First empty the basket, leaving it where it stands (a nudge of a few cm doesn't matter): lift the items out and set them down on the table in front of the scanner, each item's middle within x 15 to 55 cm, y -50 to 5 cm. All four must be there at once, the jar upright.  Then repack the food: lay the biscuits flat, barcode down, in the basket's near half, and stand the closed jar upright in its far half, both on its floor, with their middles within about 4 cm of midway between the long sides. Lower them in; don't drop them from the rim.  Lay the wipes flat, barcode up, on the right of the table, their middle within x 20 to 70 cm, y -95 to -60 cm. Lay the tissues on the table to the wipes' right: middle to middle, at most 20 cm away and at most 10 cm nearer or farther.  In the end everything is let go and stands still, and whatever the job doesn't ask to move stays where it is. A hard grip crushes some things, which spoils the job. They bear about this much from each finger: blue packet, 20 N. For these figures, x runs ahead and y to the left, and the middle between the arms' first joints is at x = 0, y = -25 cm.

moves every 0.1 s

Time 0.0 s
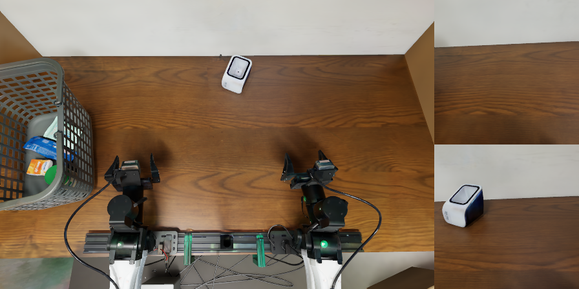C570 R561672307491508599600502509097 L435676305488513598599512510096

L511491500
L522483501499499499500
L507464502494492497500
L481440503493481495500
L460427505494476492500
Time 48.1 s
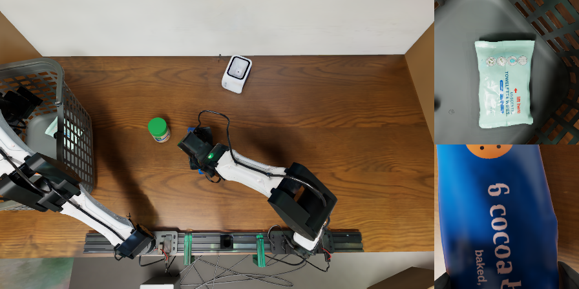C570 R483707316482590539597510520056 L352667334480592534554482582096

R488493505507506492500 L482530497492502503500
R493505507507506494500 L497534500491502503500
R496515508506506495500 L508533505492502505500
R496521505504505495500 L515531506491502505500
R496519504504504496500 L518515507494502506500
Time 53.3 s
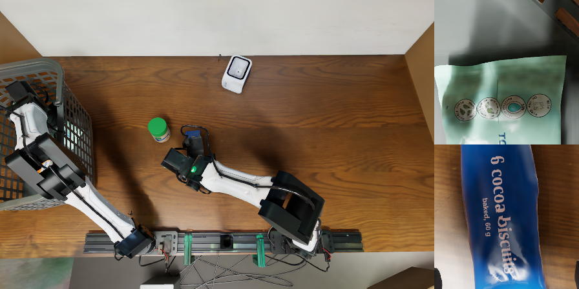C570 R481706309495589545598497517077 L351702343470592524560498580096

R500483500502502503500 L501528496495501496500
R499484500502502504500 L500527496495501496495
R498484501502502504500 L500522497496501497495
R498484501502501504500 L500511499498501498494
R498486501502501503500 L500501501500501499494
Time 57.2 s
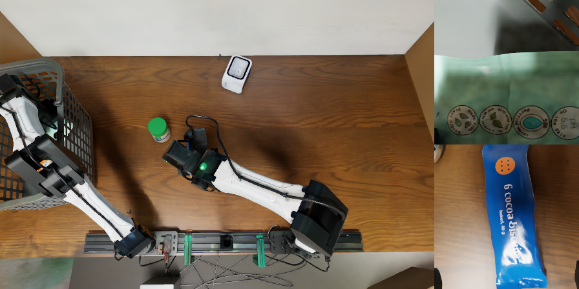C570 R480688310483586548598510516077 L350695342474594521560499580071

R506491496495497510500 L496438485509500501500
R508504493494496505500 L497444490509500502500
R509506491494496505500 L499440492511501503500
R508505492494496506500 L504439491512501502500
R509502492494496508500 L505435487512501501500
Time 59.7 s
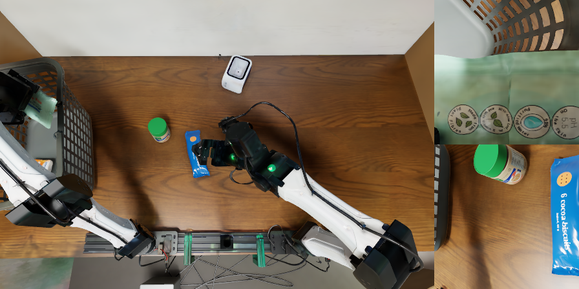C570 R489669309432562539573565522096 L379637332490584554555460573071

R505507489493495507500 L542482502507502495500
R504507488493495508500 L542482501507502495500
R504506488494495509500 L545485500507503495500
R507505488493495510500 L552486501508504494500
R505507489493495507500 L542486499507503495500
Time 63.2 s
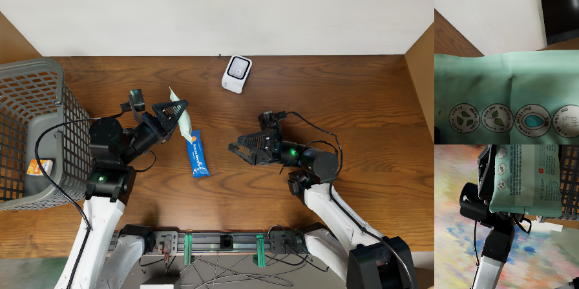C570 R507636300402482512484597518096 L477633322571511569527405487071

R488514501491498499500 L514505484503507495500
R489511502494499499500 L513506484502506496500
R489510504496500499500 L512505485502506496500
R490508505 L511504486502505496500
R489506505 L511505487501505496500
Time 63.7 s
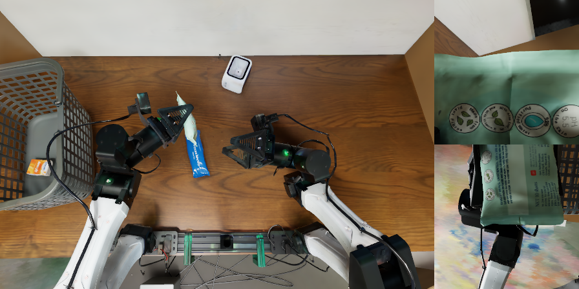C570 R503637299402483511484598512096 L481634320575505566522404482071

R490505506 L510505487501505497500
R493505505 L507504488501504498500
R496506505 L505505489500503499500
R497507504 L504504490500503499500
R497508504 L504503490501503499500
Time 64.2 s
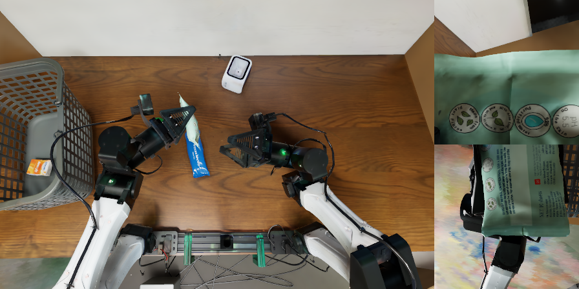C570 R502637300402483512484598512096 L482634320576504564521404481071

R497507503 L504503490501503499500
R497506502 L504504490
R498503501 L503502492
R499502501 L502500495
L501500498
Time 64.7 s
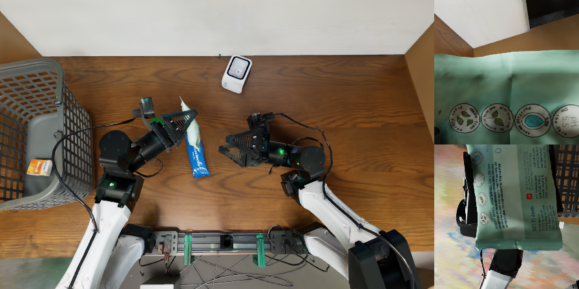C570 R501638301402484512485598512096 L483635317578503563519404480071

hold
hold
hold
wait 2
R488501501
R475502503
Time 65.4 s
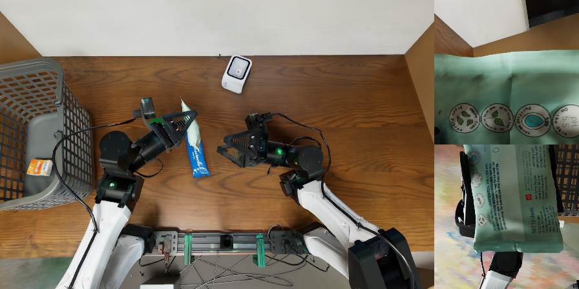C570 R498639300402484510485598510096 L483635317578502562519404480071

R470500506
R474497508501503501500
R480494508502504501500
R485495507502504501500
R488496506501503501500
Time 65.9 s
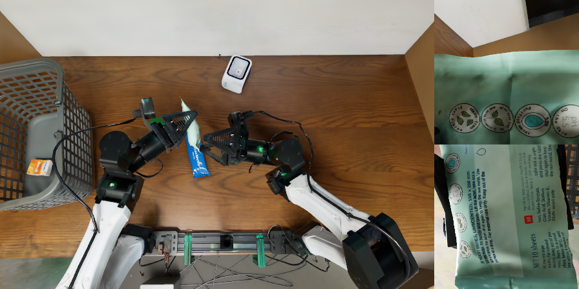C570 R488638301402484510485598511096 L483635317578502562519404480071

R490497505
R491498504
R492497504
R492497503
R493498503
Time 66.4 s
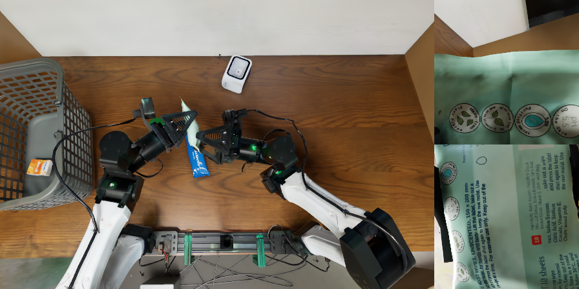C570 R484637302402483511485598511096 L483635317578502562519404480071

R493498503
R495499503
R498500502
R500500501500501500495
R500501501500501500495
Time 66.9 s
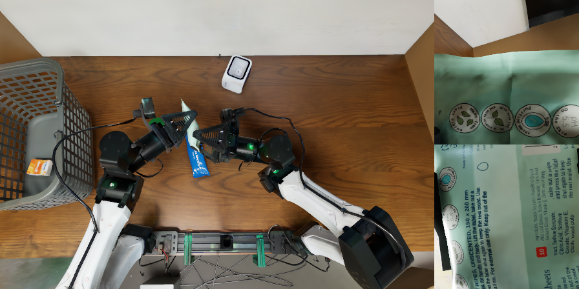C570 R483636303402483512485598511093 L483635317578502562519404480071

R500501500500500500493
R500501500500500500493
R500501500500500500493
R500500500500500500493
R500500499500500500493
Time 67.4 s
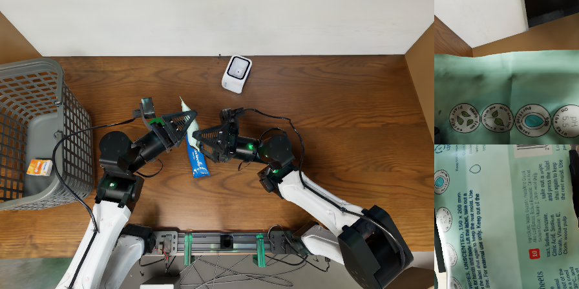C570 R482637303402484512485598511081 L483634317578502562519404479071

R500499499501500500493
R501498499501500500493
R501498499501500501493
R501497499501500501493
R501497499501500501493
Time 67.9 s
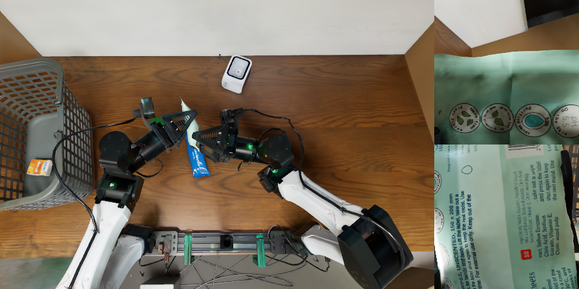C570 R482637303402485512486598510072 L483634317578502562519404479071

R501497499501500501493
R501497499501500501495
R501497499501500501506
R501498499
R501498499
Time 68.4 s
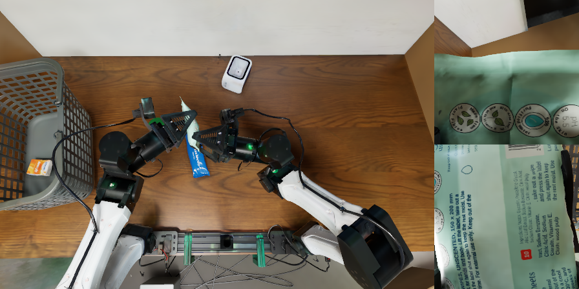C570 R482637303402484512485598511071 L483634317578502562519404479071

R501498499
R501498499
hold
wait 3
L499502501499500500522
L499502501499499500522
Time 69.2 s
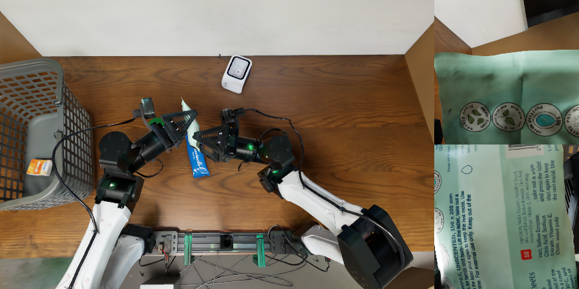C570 R483636303402482512484598512071 L483634317578502562519404478086

L500501501499500500512
R499505501
R499505501
R499504501
R507504503 L491499494
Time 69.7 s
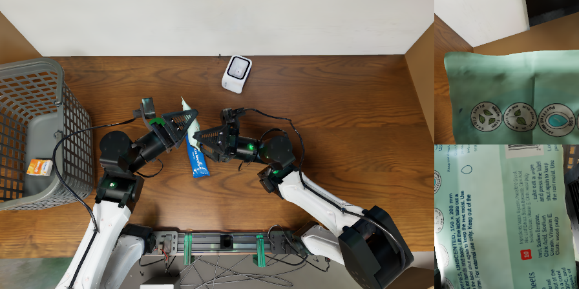C570 R483636303402483512484598512071 L483635317578503562520404479092

R515505506 L483499487
R525507509499500498500 L472497481499498500500
R533509513 L465498478499497500500
R529510508499500498500 L472496480
R526522506499499492500 L473493489500496502500
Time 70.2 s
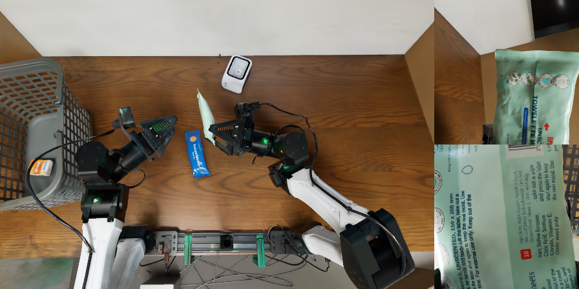C570 R493636308402484514486598514071 L470636312573506568521403486092

R526532507499501486500 L470495498495491504500
R520526504502501488500 L478489501499492504500
R517524501507501488500 L477475506504489507500
R516529502508502485500 L472477511501486508500
R519533505509504482500 L463478516498481509500
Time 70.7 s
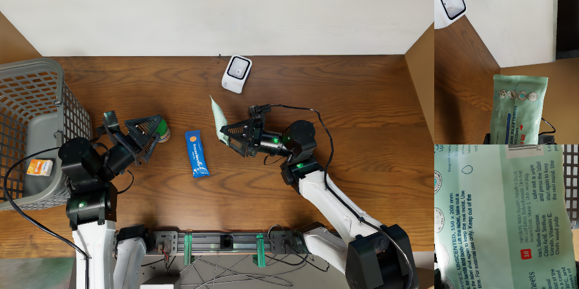C570 R501649311402505520506600505071 L460638313562519576525403504092

R520528506514504482500 L458478518498479511500
R519521509517503482500 L456481518497479512500
R519516512518503482500 L454481517496478513500
R519515513519503481500 L452482516495479513500
R520516513518503481500 L451479514495479514500
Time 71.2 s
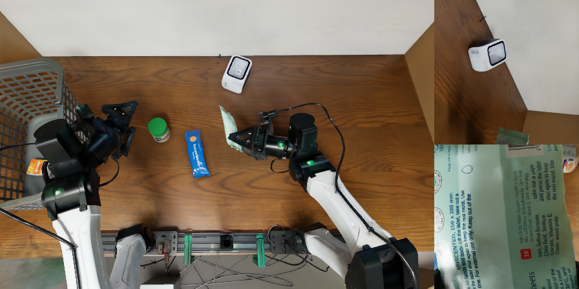C570 R509663313408529525531595508071 L443637319538539584531409528092

R520516514517503480500 L449480512495480514500
R521516515515503480500 L448482510494480515500
R515508513513502485500 L462483507497486512500
R516509513512501485500 L461483505496487512495
R518513512509501484500 L457484503494486512495
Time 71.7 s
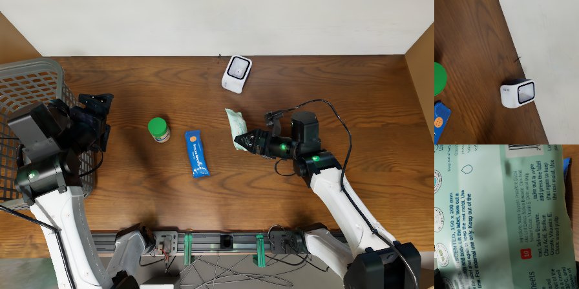C570 R515670315417546532552584516071 L428636322516555582534419548089

R516511511508501487500 L462483503496488511494
R516512512507501486500 L461484502495488512494
R518515512505501485500 L457485500493487512494
R516514512504501486500 L460484501495489511494
R517516512504501486500 L457487499494489511494
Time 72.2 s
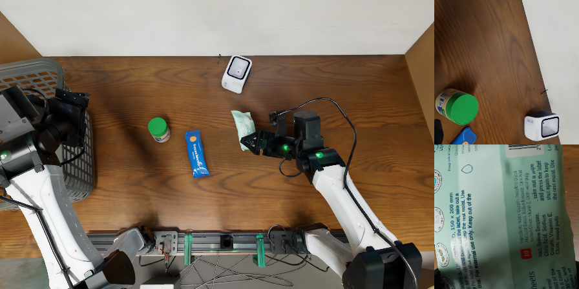C570 R521675317427558536566572519071 L413635322500567574533430563078

R518517511503501485500 L455487497492489512500
R518516510503501486500 L458487497493490511500
R519516511503501485500 L456491496492490511500
R520516511503501485500 L453494494490490511500
R519516511502501485500 L454495495490491511500
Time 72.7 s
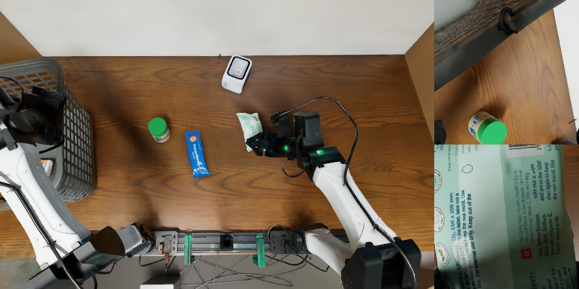C570 R528681319439569539579559519071 L398635321486578561529444577076

R519516510501501485500 L454500494490492510500
R519515510501501485500 L455504493490492509500
R520516510501501485500 L453507492489492509500
R515512508501501489500 L467503494493494508500
R516512508501501489500 L468506493493495508500
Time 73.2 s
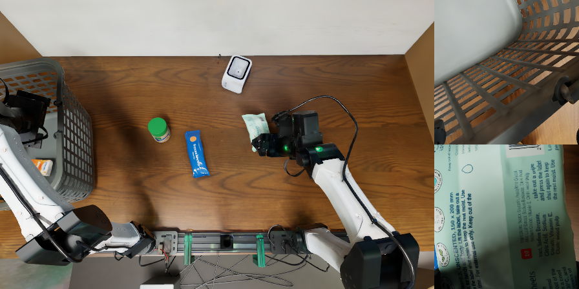C570 R534685321452577542588544519071 L384642319478585547526459587076

R517514507500501489500 L466508491492494507500
R519517507499501487500 L459516490490493507500
R515515506499501490500 L468511493492495506500
R516515506499501489500 L470512492493495507500
R518517506499501488500 L469514491493495508500
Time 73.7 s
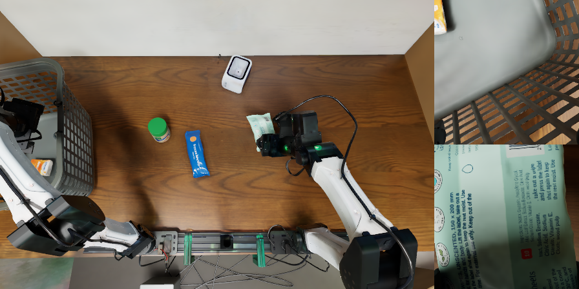C570 R539689322463582543593532519071 L373649316472589536522470593076

R520520506498501486500 L465523489492494508500
R516517505498501489500 L473524490492495505500
R517517505499501489500 L476528489491495505500
R518519505499501488500 L475529488492495506500
R520523504498501486500 L473534486491494506500
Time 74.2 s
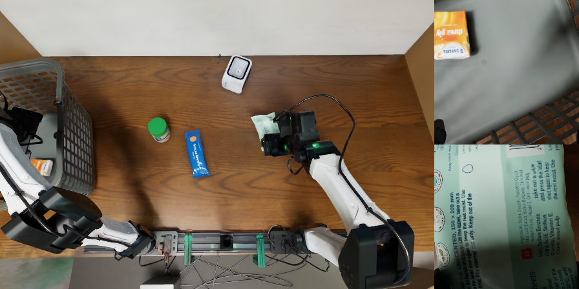C570 R544693324475586545596519518071 L364660313465590526519480596076

R517522501497501489500 L478526487492495505500
R516527500497501489500 L480528487492495505500
R517533499497501488500 L479530487493495507500
R519541496495501487500 L478537485491494507500
R516535493494501489500 L484528486492495505500
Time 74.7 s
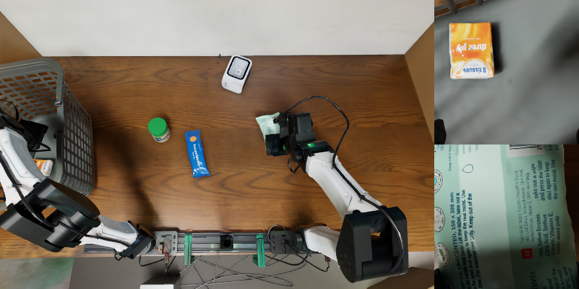C570 R549700327487587547598506517071 L358673310460590517516489598076

R512534493495501492500 L484529486493495506500
R508535494496500494500 L481531486494495507500
R507539491495500496500 L482534484493495506500
R506535489493500496500 L485528486493496505500
R505528489494500497500 L486523489495497504500
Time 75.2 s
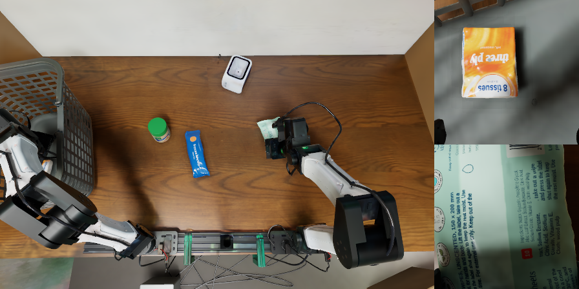C570 R551708327492588547599501516071 L354686307454588510514496599076

R504522492495500498500 L485519492496497504500
R503521491495500498500 L486517492497497503500
R503520490495500498500 L488516492497497502500
R503519490495500499500 L489513493498498502500
R502519490495500499500 L489511494498498503500
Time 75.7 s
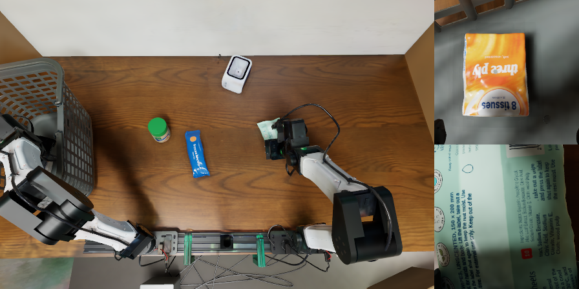C570 R552710328492588547599500516071 L351692306453588508513498599076

R502518491495500499500 L490510495498498502500
R502518490495500499500 L491510495498498502500
R502518490495500499500 L490510495498497502500
R502518490495500499500 L491508494498497502500
R502517490495500499500 L492506494498497502500
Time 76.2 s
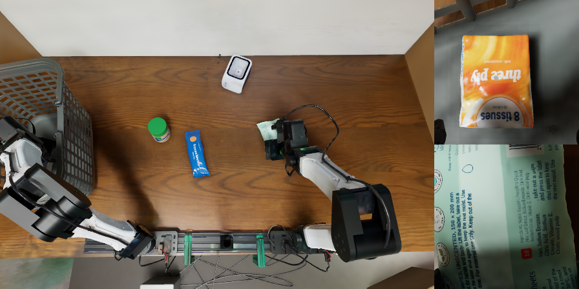C570 R552712328492588547599500516071 L350695306453588507513499599076

R502516491495500499500 L493503494499498503500
R502515491495500499500 L494502495499498503500
R502515491495500499500 L495501494499498502500
R502514491495500499500 L494499495499498502500
R502512492496500499500 L494499495499498502500
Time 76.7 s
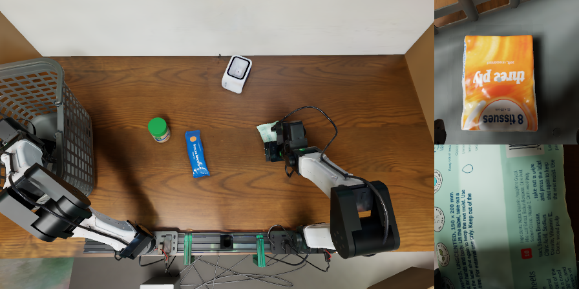C570 R552714326493589544599500516071 L349696305452588507512499599076

R501507496 L495499497
R501504497 L496500498
R501504497 L498500499
R501503497
R501503497
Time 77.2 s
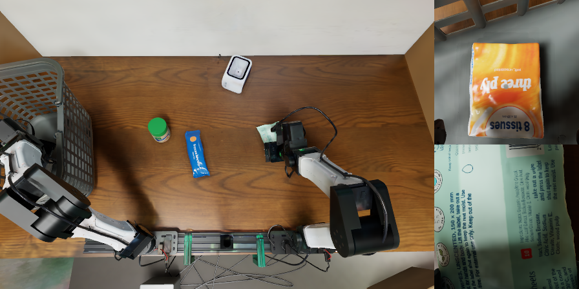C570 R552715326493589544599500516071 L348696304451587505511500599076

R501503497
R501503497
R501503498
R501503498
R501502498
R501502498
R501502498
R501502498
R501502498499500500522
R500502498499500500522
R499502498500499500512
R498494505
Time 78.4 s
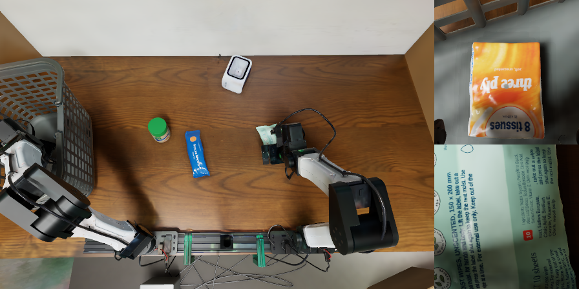C570 R552717324494591542599499516092 L348696304451587505511500599076

R499494504
R499494504
R498484509504500501500 L494508499501499500500
R497473514506500501500 L489516497
R497458513507500502505 L487524497500498499500
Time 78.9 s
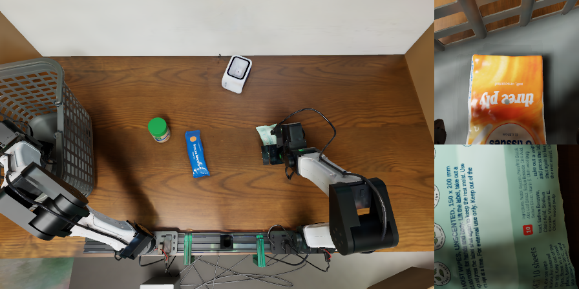C570 R553717322494592539599499516093 L345698304449586505509499600076

R497444514509500502505 L490528498
R496439521513500503500 L494523500
R495437523513501503500 L496517501
R496443516508501502500 L496512502
R496447514507501502500 L496511502
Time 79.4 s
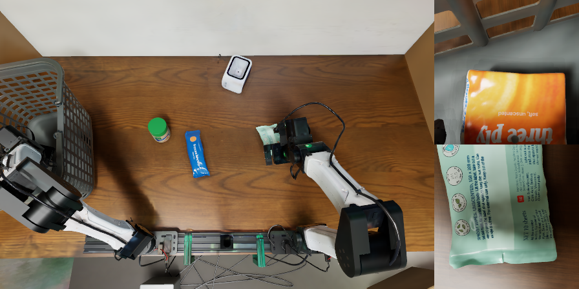C570 R553705319495594534599499517097 L341706303450587504508500600076

R496454519510501503500 L498508502
R495467524509501503500 L499505503
R495477525506501502500 L500502504
R494483525505501502500 L500501503
R495486522504501502500 L500501503
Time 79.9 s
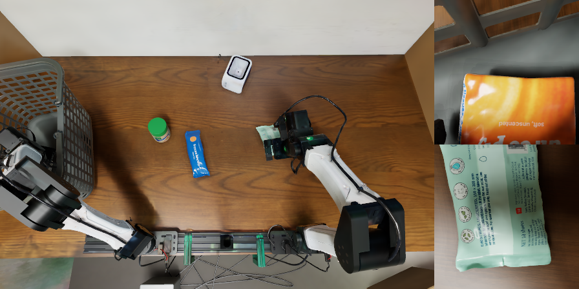C570 R553703322496594533599498517097 L341708303451587503508501600076

R495485522504501502500 L500501503
R495484523505501502500 L500502503
R495484523505501502500 L500502503
R495485522504501502500 L499501503
R495483521505501502500 L500501502
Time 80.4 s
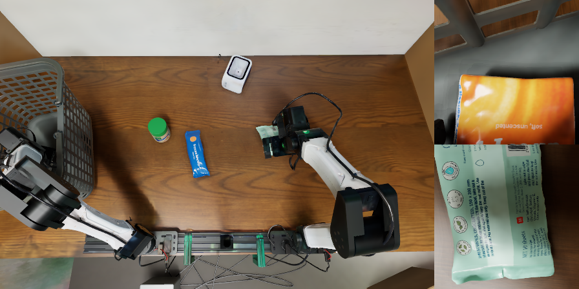C570 R553705324497596528599499517097 L340709304451587504508501600076

R495481520507501502500 L500500502
R495479518507501503500 L500500502
R495479518508501503500 L499500502501501500495
R495479518508501503500 L500500502500501500495
R495479518508501503500 L500500501500501500493
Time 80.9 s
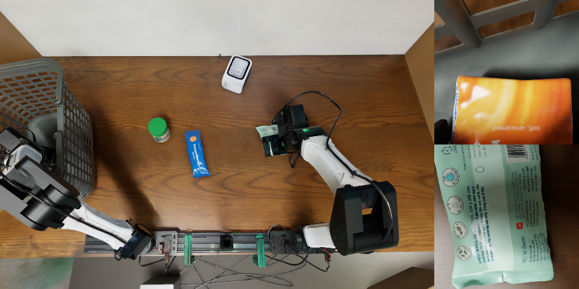C570 R553705325497596529599498517097 L340709304451587504509500600071

R496481515507501503500 L500500501500500500493
R497486510505501502500 L500500501500500500493
R497491505503501502500 L500499501500500500493
R498493503503501502500 L500499500500500500493
R498494502 L500499500500500500493
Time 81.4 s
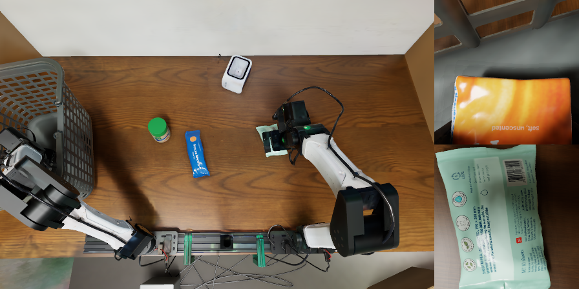C570 R552701328496594533599499516097 L340709304451587505509500600058

R499496501 L500499500500500500493
L500499500500500501493
L500499500500500501493
L500499500500500500493
L500500500500500500493
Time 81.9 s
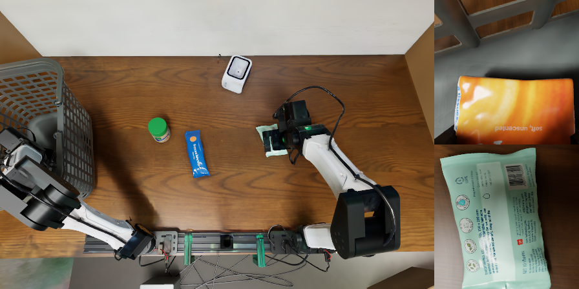C570 R552700329495594534599499515097 L340709304451587505509500600050

L500499500500500500495
L500499500500500500495
L500499500500500500506
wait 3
L495486504501500502500
L490473508503500504500
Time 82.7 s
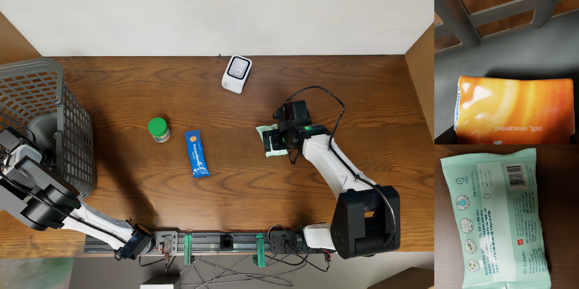C570 R552700329495594534599499515097 L340708304451587504509500600050

L490451509503500504500
L494435508503501504500
L506423508503503503500
L515415510504506503500
L523415512505509502500
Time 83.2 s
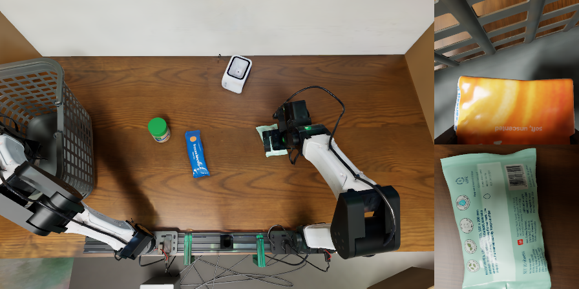C570 R552700329495594534599499515097 L343688304455590502511503599050

L531420517505512501500
L533424518505513501500
L533425518506513502500
L534425517507513503500
L537426515508514503500
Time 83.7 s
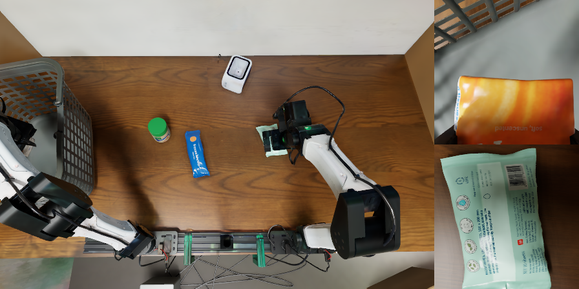C570 R552700329495594534599499515097 L356663309460591510527501596050

L543430514508515503500
L547434513508515503500
L547446511508514503500
L545457509508513504500
L544465506506512503500
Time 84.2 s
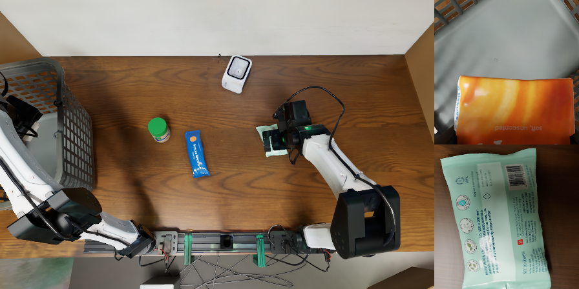C570 R552700329495594534599499515097 L373644314462590522544497590050

L532474503505508502500
L532479503504508502500
L538483503504508502500
L547484504503510501500
L535488498502506501500
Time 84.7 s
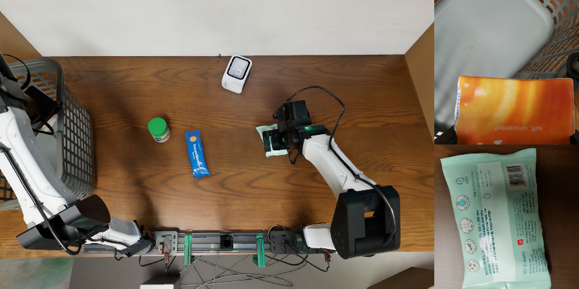C570 R552700329495594534599499515097 L388638318464589530556495582050

L533496496501504500500
L537502496500504500500
L545503498500506500500
L532499496501503501500
L529501494501503501500
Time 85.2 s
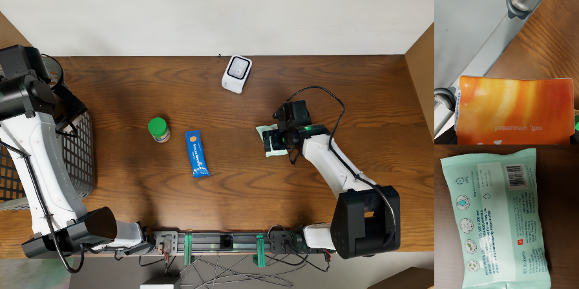C570 R552700329495594534599499515097 L402639319469589532565495576050

L532505494500503501500
L540508496500505501500
L528504496501503501500
L527505495501502501500
L530508494501503502500
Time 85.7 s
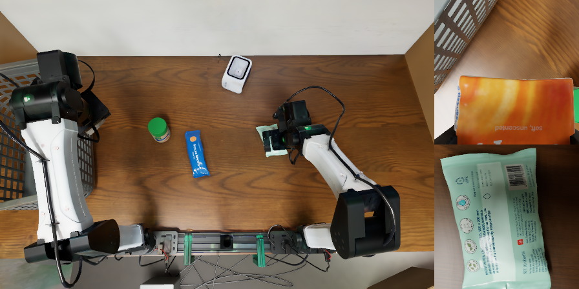C570 R552700329495594534599499515097 L416643319472590533572497569050

L538512494501505501500
L526507494
L524508494502502501500
L528511494502503501500
L536515493501505501500
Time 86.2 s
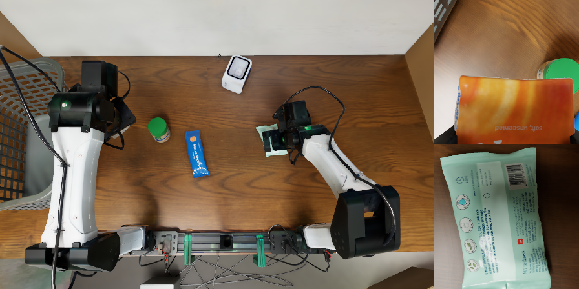C570 R552700329495594534599499515097 L431649319476591534579498561050

L524510493
L523510493502501501500
L526513493502502501500
L534516493502505501500
L522511493
